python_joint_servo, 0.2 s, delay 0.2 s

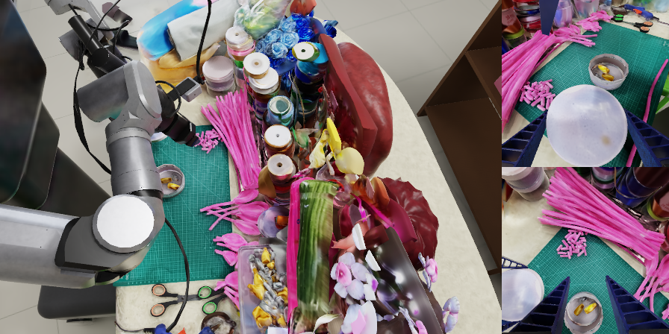R joints -77 -23 72 -111 -49 83 -30, 307 92 147, 32 28 -91, 69 -73 1, 50. L joints 23 75 -38 -124 17 -9 81, 194 160 85, 49 -71 -51, -82 -57 0, 97. Camera 435 -368 886, 2 44 -90, 100 -7 -2
right.servo_j([-1.346, -0.403, 1.261, -1.943, -0.855, 1.448, -0.518])
right.gripper.move(0.050)
left.servo_j([0.401, 1.301, -0.658, -2.166, 0.299, -0.156, 1.419])
left.gripper.move(0.097)

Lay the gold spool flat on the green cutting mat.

right.servo_j([-1.382, -0.377, 1.204, -1.881, -0.805, 1.411, -0.540])
right.gripper.move(0.064)
left.servo_j([0.346, 1.217, -0.693, -2.196, 0.279, -0.044, 1.437])
left.gripper.move(0.057)
